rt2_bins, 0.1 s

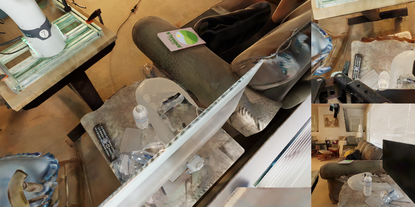R 322 102 619, -22 -20 -95, 12 96 -23, 89. Camera 797 -120 814, -30 34 -89, 75 67 0

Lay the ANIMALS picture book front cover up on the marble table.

0 129 137 117 137 123 126 2
